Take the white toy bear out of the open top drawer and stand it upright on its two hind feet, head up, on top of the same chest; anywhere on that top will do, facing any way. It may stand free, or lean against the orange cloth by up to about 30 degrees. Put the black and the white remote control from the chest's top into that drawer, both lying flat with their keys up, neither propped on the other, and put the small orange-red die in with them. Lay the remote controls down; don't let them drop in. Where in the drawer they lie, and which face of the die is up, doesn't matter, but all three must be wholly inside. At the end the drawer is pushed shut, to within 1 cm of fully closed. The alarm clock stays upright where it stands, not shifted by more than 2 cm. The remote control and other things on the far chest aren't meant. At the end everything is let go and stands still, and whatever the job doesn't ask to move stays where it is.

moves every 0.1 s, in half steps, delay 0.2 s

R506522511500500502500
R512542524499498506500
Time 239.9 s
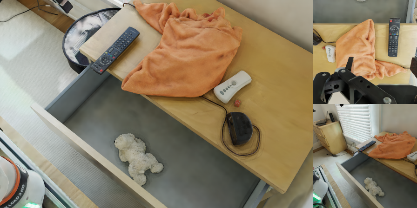C564 R452636375534594502430524567088e378575266

R523576542498498512500
R531600558497496518500
R538618567498496524500
R541626572497496528500
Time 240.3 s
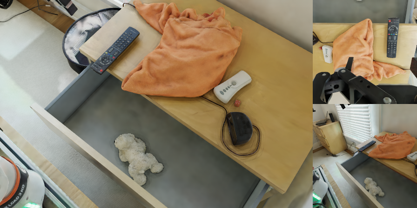C564 R454644379532595502428523566088e382572270

R541626574497496530500
R541626574497494532500
R540620577497494532500
R542618580497494530500
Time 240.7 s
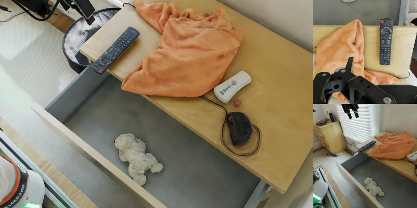C564 R459663388520598501425515564088e393567284

R543616582497494528500
R543614582498494526500
R537598573498494522500
R532580564499496518500
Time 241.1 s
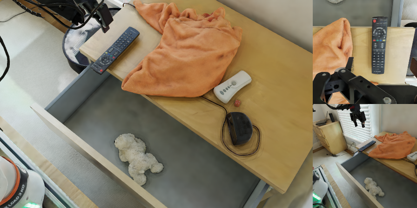C564 R463681397508600500422506562088e407566300

R523548546500498512500
R515520531501498508500
R511500520
R508490511
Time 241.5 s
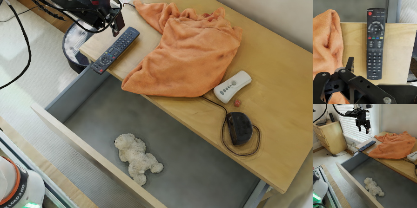C564 R467692404501600499421502561088e418568311

R505490507
R503492505
R504494501
R502496498
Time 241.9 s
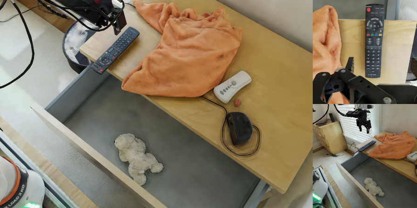C564 R467692406501600500421501561088e419569312

hold
hold
hold
hold
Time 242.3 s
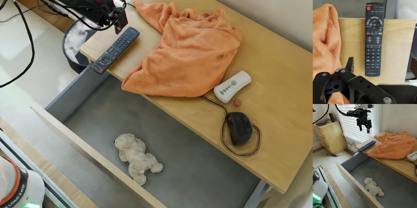C564 R468691405500600500420500561088e419569312

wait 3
R501526504
R503552507
R508592513502500500493
R513626520502500498493
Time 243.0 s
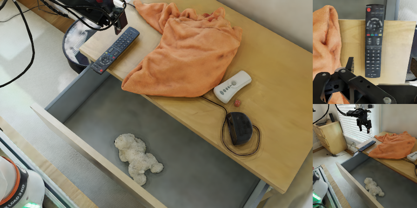C564 R467693405499600499420500561088e421570314

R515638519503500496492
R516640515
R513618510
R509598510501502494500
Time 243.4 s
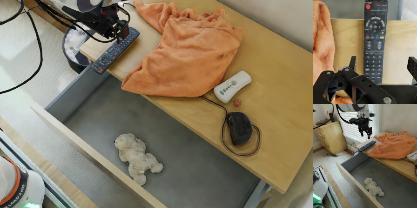C564 R468710407497600499420498560078e427574321

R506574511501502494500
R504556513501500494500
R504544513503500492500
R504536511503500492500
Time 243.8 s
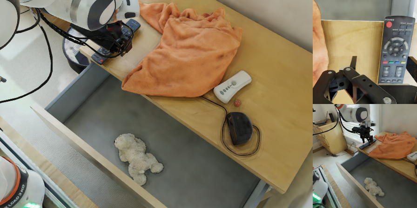C564 R469723407497600498420498560078e434579328

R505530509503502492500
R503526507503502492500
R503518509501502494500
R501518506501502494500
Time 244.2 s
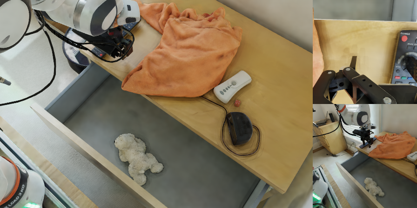C564 R469727407497600499420498560079e435581331

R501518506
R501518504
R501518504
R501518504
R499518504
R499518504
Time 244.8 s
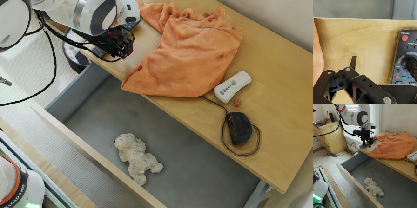C564 R469727408498600499420499560079e435581331

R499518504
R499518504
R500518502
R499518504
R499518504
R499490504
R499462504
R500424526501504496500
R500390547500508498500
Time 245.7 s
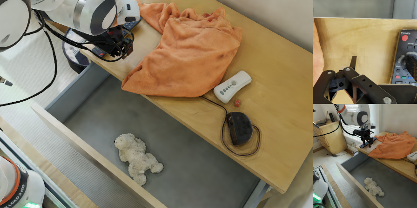C564 R470727408499600499420499560079e435581331

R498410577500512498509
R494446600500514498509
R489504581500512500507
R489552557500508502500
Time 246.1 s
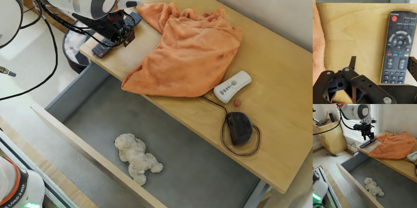C564 R471715419501600501423500564088e434581331

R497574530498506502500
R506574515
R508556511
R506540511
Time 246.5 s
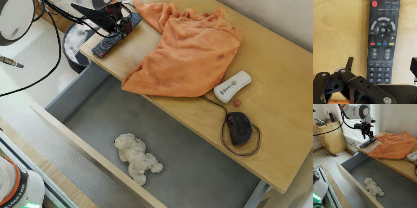C564 R469723423498600499425499566088e436585336

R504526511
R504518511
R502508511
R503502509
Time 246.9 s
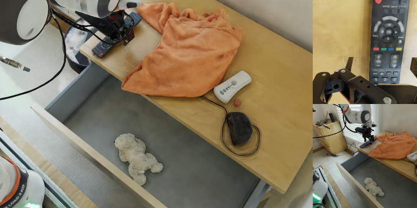C564 R470729423498600499425499566088e438589339

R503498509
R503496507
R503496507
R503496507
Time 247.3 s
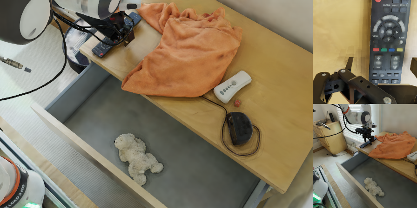C564 R470730423498600499425499566088e438589340

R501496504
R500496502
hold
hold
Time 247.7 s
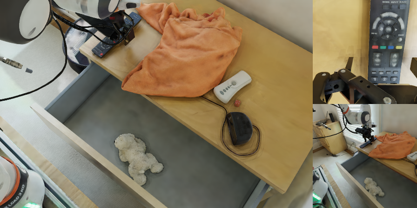C564 R470730425500600500425500566088e438589340

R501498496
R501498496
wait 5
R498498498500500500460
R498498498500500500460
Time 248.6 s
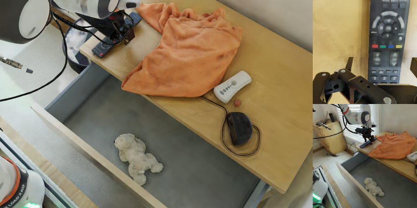C564 R470730425500600500425500566087e438589340

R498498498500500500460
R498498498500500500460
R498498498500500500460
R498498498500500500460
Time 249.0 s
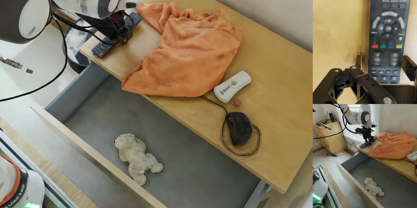C564 R470730424500600500425500566056e438589340

R500498500500500500460
R500498500500500500460
R500498500500500500460
hold
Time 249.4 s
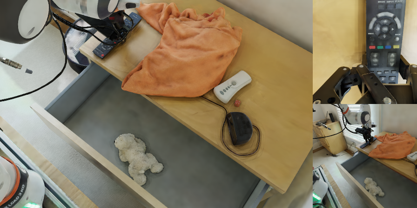C564 R470730424500600500425500566050e438589340

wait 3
R500472502
R500444502
R506410491
R510384477
R529386444497490504490
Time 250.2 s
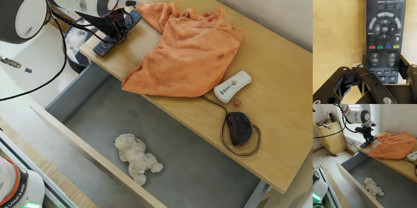C564 R471725425501600501425501566050e436586337

R545396412499480506490
R557416386499470506490
R561430372499464508490
R558442366499458508490
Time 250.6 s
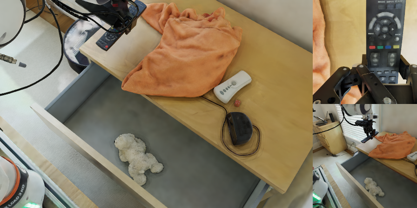C564 R479709417503600500421502561050e433579328

R552446369499454508490
R548448368499450506490
R546450368501448506490
R544454365501446506490
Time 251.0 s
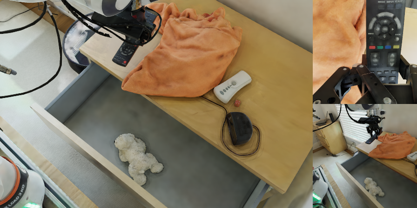C564 R491701397502600499410502544050e429573317

R545458363501444506490
R543466361501444504490
R541472363503444505490
R537484362503444505490
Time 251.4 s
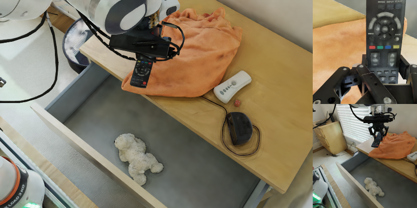C564 R500696376502600498402502519050e424569308

R537492362503444505490
R538506364503446505490
R540518369503448505490
R543538375506450503490
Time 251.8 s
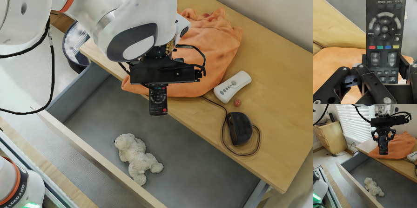C564 R507695351501600497401500489050e421567301

R548554382506452501490
R550574393506458501490
R555590400506462501490
R557608412504474501490
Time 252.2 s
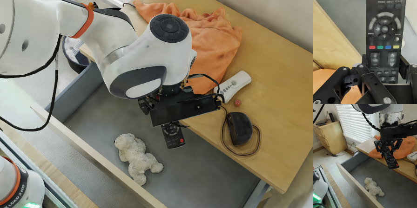C564 R512701333500600498405500469050e423567299

R562622419504484501490
R562634429504490503490
R566642434504494503490
R570646443
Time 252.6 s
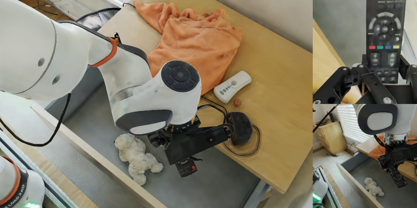C564 R517716319500600499408500460050e435571300

R573652447
R572658457
R571664465
R565670474
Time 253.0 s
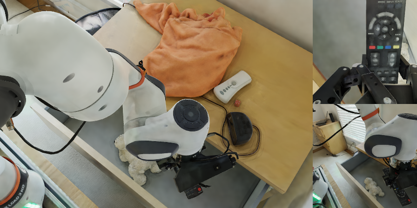C564 R523737308500600498409499459050e454582303

R562674480
R557672487
R550670490
R543654497
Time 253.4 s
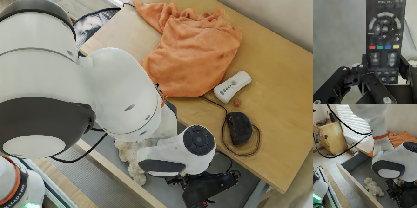C564 R528756303499600498409498459050e469595303

R536638500
R532614505
R527594506
R523576508
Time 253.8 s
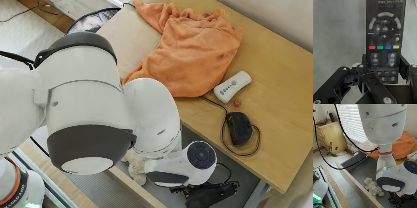C564 R530774302499600498409498459050e479609302

R521564507
R517554505
R515548505
R513538504
